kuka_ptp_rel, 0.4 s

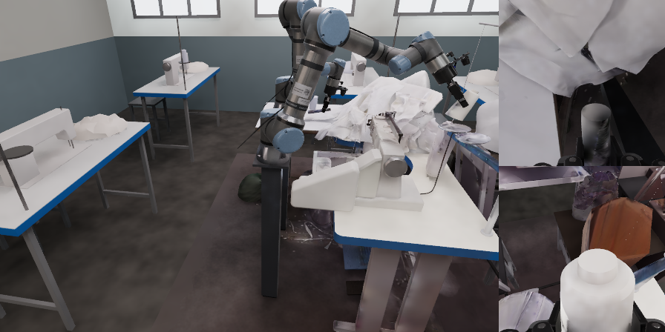R joints -64 -110 -92 -41 56 34, 753 -253 408, 58 -34 -74, -34 -93 15, 59. L joints -45 -86 -148 -43 100 47, 246 430 134, -22 3 -98, -4 -100 -2, 26. Camera 144 -1607 812, -17 86 -48, 98 18 -2

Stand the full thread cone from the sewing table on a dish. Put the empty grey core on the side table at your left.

R: PTP_REL {A1 1.22, A2 -0.76, A3 -0.34, A4 2.94, A5 -2.07, A6 1.03}
R: GRIP(19.8)
L: PTP_REL {A1 3.19, A2 -2.36, A3 -0.69, A4 2.84, A5 1.60, A6 2.67}
L: GRIP(0.3)
